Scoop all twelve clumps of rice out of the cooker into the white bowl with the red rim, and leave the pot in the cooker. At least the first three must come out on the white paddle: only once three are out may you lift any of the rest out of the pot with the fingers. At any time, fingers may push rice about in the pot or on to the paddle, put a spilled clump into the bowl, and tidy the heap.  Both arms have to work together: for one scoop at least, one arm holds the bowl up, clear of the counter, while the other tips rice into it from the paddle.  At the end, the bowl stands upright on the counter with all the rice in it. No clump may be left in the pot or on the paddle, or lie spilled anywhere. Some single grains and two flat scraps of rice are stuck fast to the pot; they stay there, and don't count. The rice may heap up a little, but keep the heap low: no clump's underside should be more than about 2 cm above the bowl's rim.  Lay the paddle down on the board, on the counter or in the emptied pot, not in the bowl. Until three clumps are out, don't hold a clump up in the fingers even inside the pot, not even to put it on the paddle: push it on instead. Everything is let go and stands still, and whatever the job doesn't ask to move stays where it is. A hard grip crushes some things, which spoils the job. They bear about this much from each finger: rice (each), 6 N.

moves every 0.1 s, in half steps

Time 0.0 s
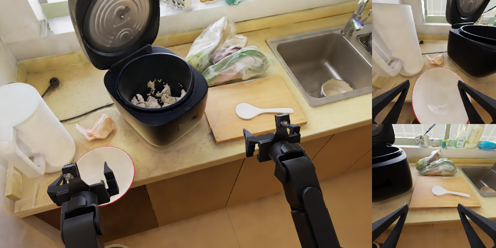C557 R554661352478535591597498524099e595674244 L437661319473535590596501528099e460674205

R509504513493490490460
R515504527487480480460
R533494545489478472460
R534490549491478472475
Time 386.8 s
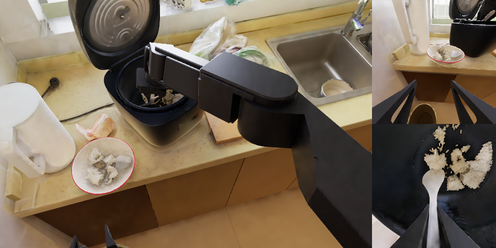C557 R475660375478597502597522512015e538591323 L444675284467524591594500534070e482664166

R501512502511494505490
R506512500507494504490
R518508511503498503490
R515504521505496504490
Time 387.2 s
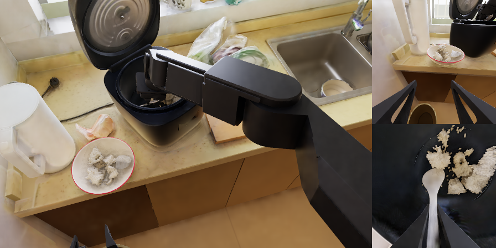C557 R474663375476597507596523518015e541593324 L444675284467524591594500534070e482664166

R513508518505496504490
R519514520507498504490
R523514521512498503490
R500500500500500500490
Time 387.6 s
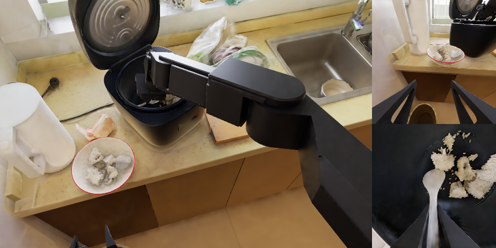C557 R473663375473596509594525523015e543594325 L444675284467524591594500534070e482664166

R500500500500500500490
R500500506
R503500505
R505500506
R508496509499504502490
R512492510499506504490
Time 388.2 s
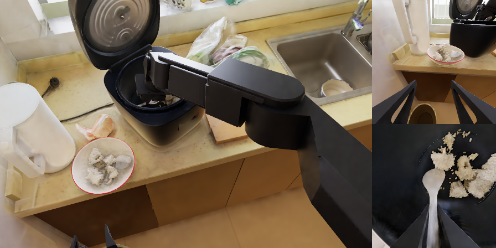C557 R473663375473596509594524522015e542594324 L444675284467524591594500534070e482664166

R512492510499510504490
R515494515499514502490
R514492517498516501490
R508492517498518501490
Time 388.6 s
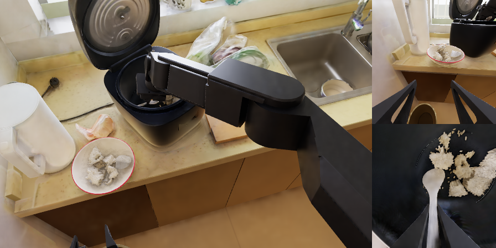C557 R474663375474596510596524516015e542594324 L444675284467524591594500534070e482664166

R505492518499518502490
R501492517501518502490
R507492519499518502490
R508492521498518501490
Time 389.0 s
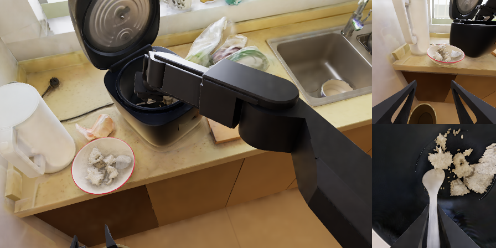C557 R473663376474596511597525508015e540594323 L444675284467524591594500534070e482664166

R510492522500518500490
R516492523502518501490
R519494522504516501490
R524494526502514501490
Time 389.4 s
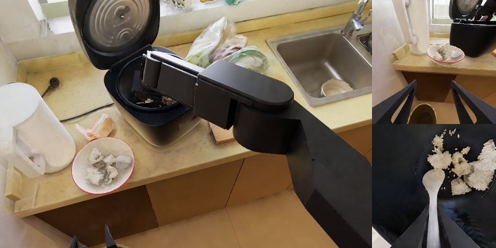C557 R472663376475596513597525500015e537594322 L444675284467524591594500534070e482664166

R522496525502512501490
R524496526504512501490
R522496523504510501490
R523498521502508501490
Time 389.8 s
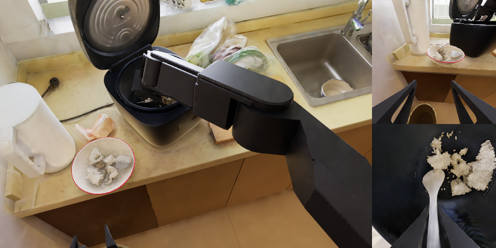C557 R472663377475596515597526496015e537594322 L444675284467524591594500534070e482664166

R524498519502506501490
R524498519500506500490
R500500500500500500490
R500500500
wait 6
R504494501495504503490
R508490500491506508490
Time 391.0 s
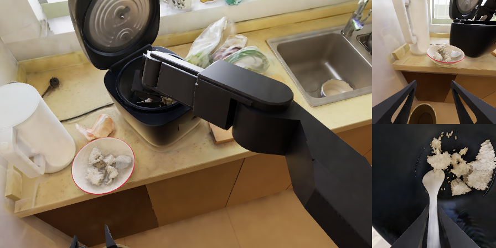C557 R472663376475596514596526495015e537594322 L444675284467524591594500534070e482664166

R514486502489510509490
R517486505491508508490
R518488509492506506490
R514486508490502505490
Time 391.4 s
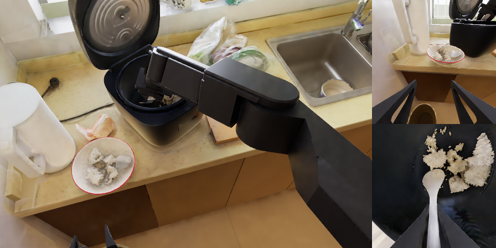C557 R473662376472595509595529490015e540594323 L444675284467524591594500534070e482664166

R516484511488502505490
R518484516491506504490
R520486516494506500490
R519486514494502498490
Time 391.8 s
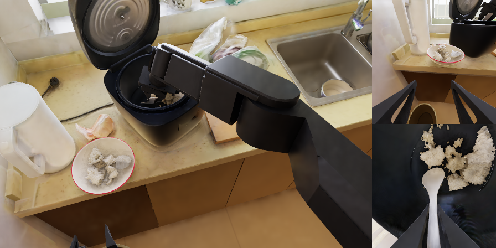C557 R475662376470595503595530487015e540594323 L444675284467524591594500534070e482664166

R519486514
R519486514501502496490
R519486514499500496490
R519486514
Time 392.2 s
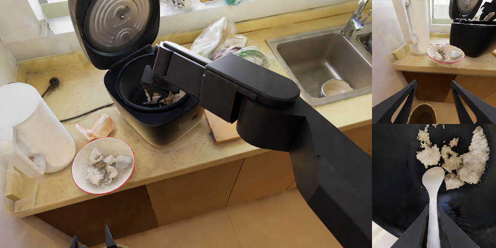C557 R477662376472596500595528487015e540593323 L444675284467524591594500534070e482664166

R516488517
R509488511
R509486511
R509486511
R509488511
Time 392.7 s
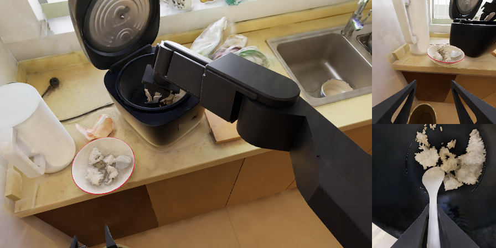C557 R478662377472596500595527487015e540592323 L444675284467524591594500534070e482664166

R507486510
R507488510
R505490510
R501494504
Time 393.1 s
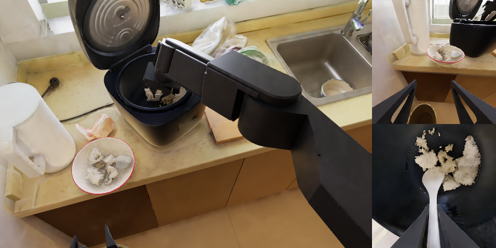C557 R479660378473596501595527487015e540592324 L444675284467524591594500534070e482664166

hold
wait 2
R496504499503498497490
R492512498505498491490
R488518497503498490490
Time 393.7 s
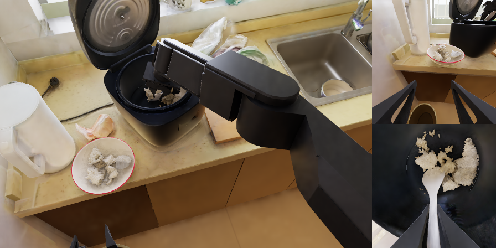C557 R479660378475597502596525488015e539591323 L444675284467524591594500534070e482664166

R490520497508496494490
R497520497513492498490
R501520498511488499490
R499518502506486500490
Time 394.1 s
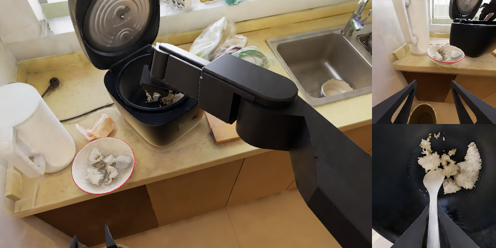C557 R478662378477597507597524495015e539592323 L444675284467524591594500534070e482664166

R497516503508488502490
R500500500500500500490
R500500500500500500490
R496502499
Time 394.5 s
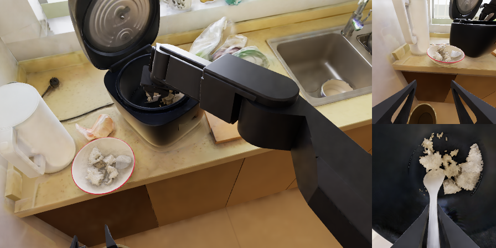C557 R478662378476597507597524497015e539592323 L444675284467524591594500534070e482664166

R496504499
R496504499
R501484490
R505464483502498501490
R515426475511488505490
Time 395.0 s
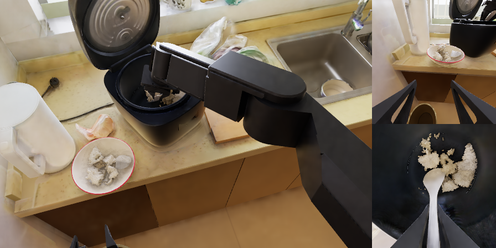C557 R480658377479597510598522497015e545590325 L444675284467524591594500534070e482664166

R522400473521482508490
R532388461524470511490
R537390452526464512490
R564402452526458512490
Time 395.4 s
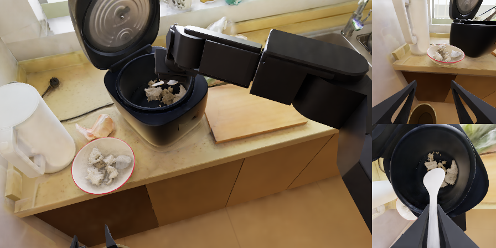C557 R490638373471593522595526517015e570583330 L444675284467524591594500534070e482664166

R589412459530458513490e661486497
R617444471528468512490e671510483
R620478468519474512490
R623518469516480509490
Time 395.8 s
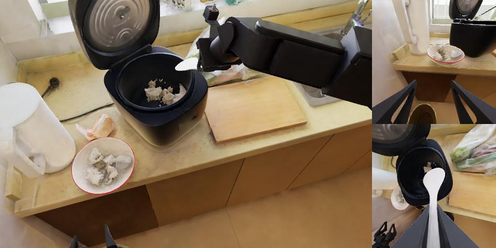C557 R513625372459584534587526541015e602582326 L444675284467524591594500534070e482664166

R628542475512488510490
R629554477510492509490e636558433
R626554480512494508490e624556424
R610570480512500510490
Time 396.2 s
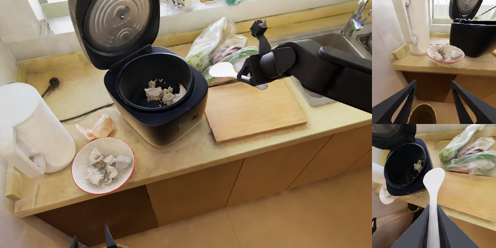C557 R539633371451577542584526548015e628590313 L444675284467524591594500534070e482664166

R603582484512504508490
R583598480511508505490
R572606481512512503490
R561612476512512503490
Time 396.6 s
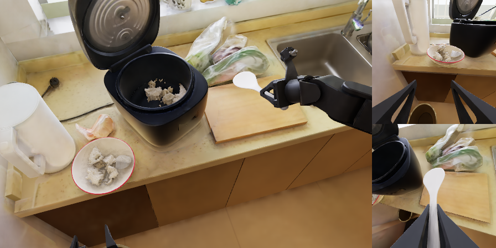C557 R556648371452567556586524545015e640596302 L444675284467524591594500534070e482664166

R561616476509512505490e526552460
R565622477508512502490e522552461
R573620486509518505490
R567604492512516501490
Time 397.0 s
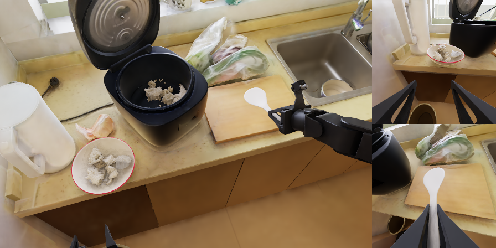C557 R567668369454558567589523541015e643605296 L444675284467524591594500534070e482664166

R559600492511512499490
R532586491507506496490
R514580487506502493490
R487554486
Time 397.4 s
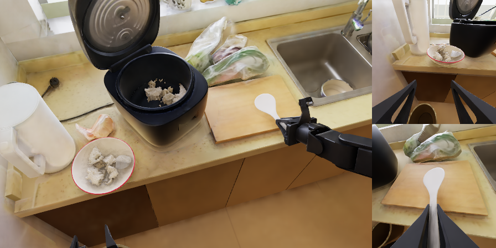C557 R575679370459552575591516538015e643610294 L444675284467524591594500534070e482664166

R484536483
R491520487
R493516488
R493516488
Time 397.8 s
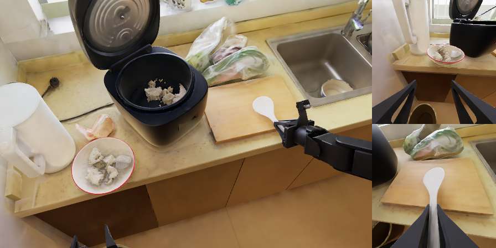C557 R574682369459552575591517539015e642611295 L444675284467524591594500534070e482664166

R493516488
R493514490
R492508493
R494504498
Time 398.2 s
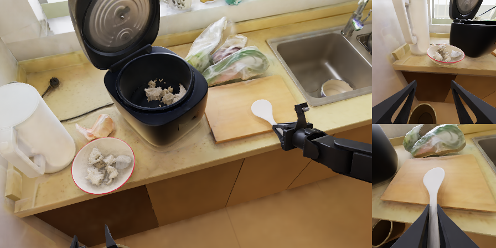C557 R573684368458553574591517539015e642612295 L444675284467524591594500534070e482664166

hold
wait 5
R500506500
R500512500
R501514498
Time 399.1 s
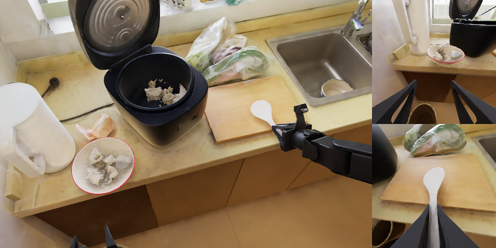C557 R573685368458553574590518539015e642613295 L444675284467524591594500534070e482664166

R502514499
R502514501
R502514501
R501514498502500501490
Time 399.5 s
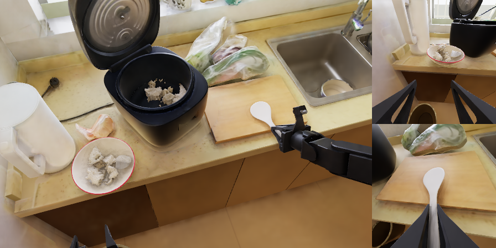C557 R573687368458552574591518538015e641614295 L444675284467524591594500534070e482664166

R501516498
R502518499
R500516500
R502516499
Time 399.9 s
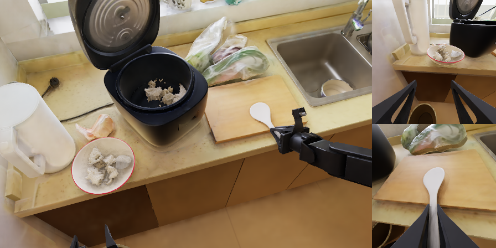C557 R573689368458552575590518538015e640616295 L444675284467524591594500534070e482664166

R501516496
R503518497502500499490
R502522494
R502524492
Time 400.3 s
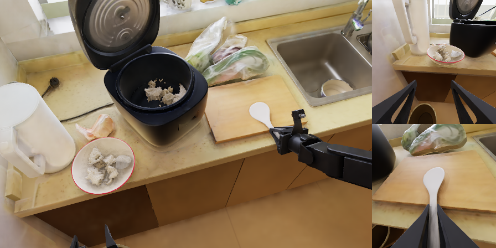C557 R572690369458549576590518539015e639617296 L444675284467524591594500534070e482664166

R500500500500500500490
R500500500
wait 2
R501500498500500500515
R501500498500500500515
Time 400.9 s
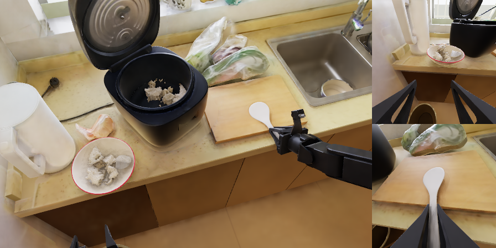C557 R572690369457549576590518539021e639617296 L444675284467524591594500534070e482664166

R501500498500500500513
hold
hold
hold
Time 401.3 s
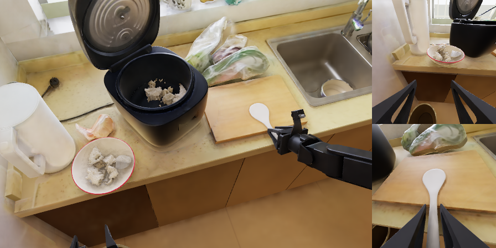C557 R572690369457549576590518539028e639618296 L444675284467524591594500534070e482664166

hold
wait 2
R503502503505500489500
R503504503509500478500
R492506498509498476500
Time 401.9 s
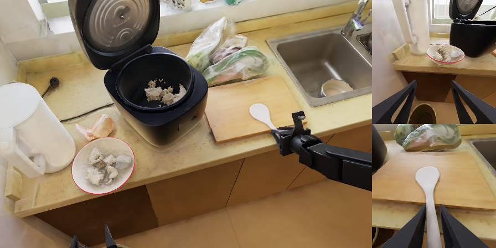C557 R576693369466551579593505537028e638618296 L444675284467524591594500534070e482664166

R479500500511494478500
R474492505518494495500
R478486510527496508500
R490496505515498506500
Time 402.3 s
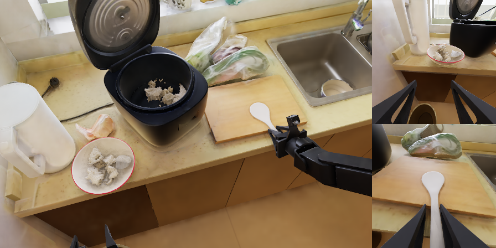C557 R573691370465541584592497540028e636620297 L444675284467524591594500534070e482664166

R499512498
R499500504
R498496506
R498496506
R498496506
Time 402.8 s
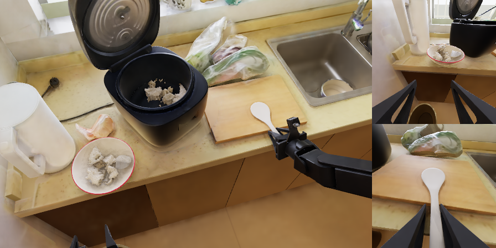C557 R573692369465541584592497540028e636621296 L444675284467524591594500534070e482664166

R497498503
R495498503
R497498503
R495498503
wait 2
R499500498500500500473
R501498498500500500473
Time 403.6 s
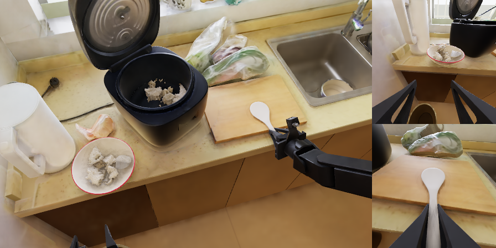C557 R573692369465541584592497540017e636621296 L444675284467524591594500534070e482664166

R502498499500500500485
R504498499500500500485
R504498499501500498485
R504496499
R504498499
R504500499
R506498500
R504498499
R504500499
hold
hold
R504498501
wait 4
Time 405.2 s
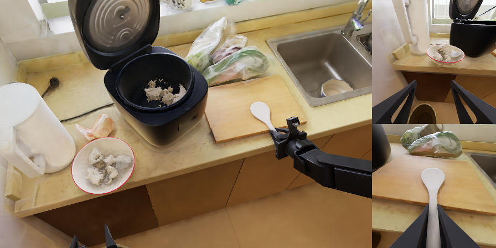C557 R573692370465541584592497540016e636621296 L444675284467524591594500534070e482664166

hold
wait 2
R497472495
R496446491498500499490
R473406486490496497490
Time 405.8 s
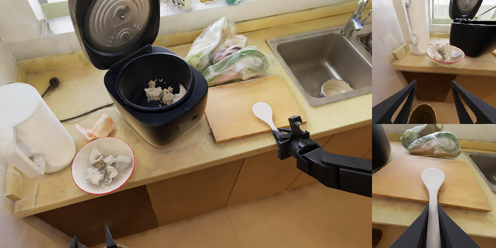C557 R575688367468546583592496539016e639617296 L444675284467524591594500534070e482664166

R450382486485494494490
R425360480485488496490
R420368473482486497490
R427372473481488494490e499460516
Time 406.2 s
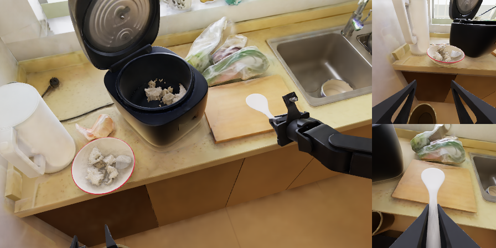C557 R566669364468560574590496543016e641606298 L444675284467524591594500534070e482664166

R430372476483488493490e491464522
R425368478485490496490
R420364481485488494490
R397374483481484493490
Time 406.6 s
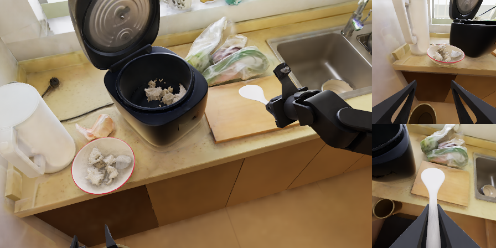C557 R555643358473576559588494548016e637596305 L444675284467524591594500534070e482664166

R389390480476484489490
R374406490473482486490e391456587
R369418500471484483490e371444586
R364434509473488484490
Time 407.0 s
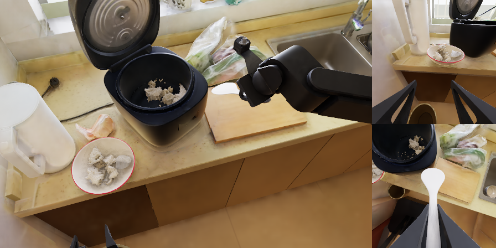C557 R536629354477589539582496558016e620588318 L444675284467524591594500534070e482664166

R364438509476486483490
R365462500477484485490
R365474498482484489490e359440532
R367484493484484489490e363444521
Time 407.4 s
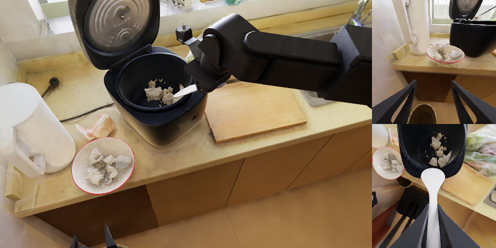C557 R508621351484597519572499569016e590576329 L444675284467524591594500534070e482664166

R370480498491484489490
R365484490486482492490
R367492486484482491490
R418490497491494495490e410466488
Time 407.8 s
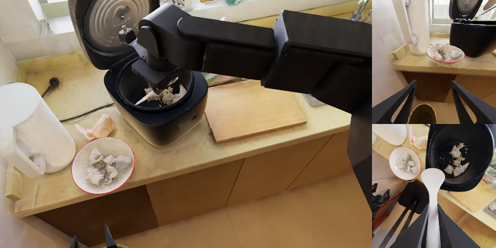C557 R483619348488599507561502579016e567572329 L444675284467524591594500534070e482664166

R467490505e461470491
R506488516505504497490
R503494511
R500494506
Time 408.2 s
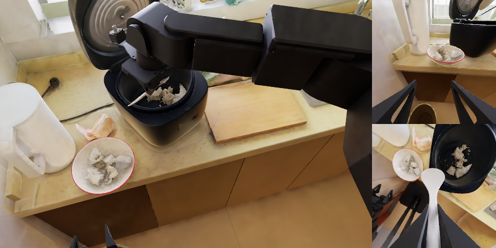C557 R482619348489599507561501579016e563568329 L444675284467524591594500534070e482664166

R500494506
R500494506
R499496504
hold
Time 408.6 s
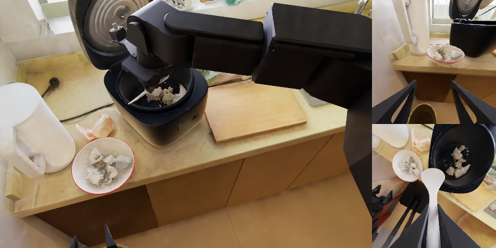C557 R482618349489599508562501578016e563568328 L444675284467524591594500534070e482664166

hold
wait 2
R500518523505520504490
R501538546511542505490
R499560548509548505490
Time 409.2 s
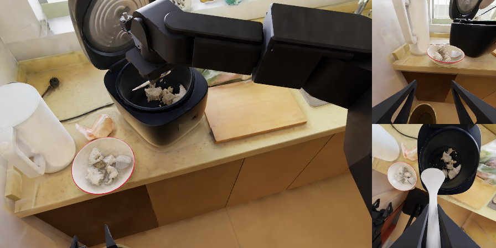C557 R483619357488598518578498563016e562569328 L444675284467524591594500534070e482664166

R491580537506546502490e455528497
R477602521506546502490e437542494
R473604515508546502490
R463618506505544504490
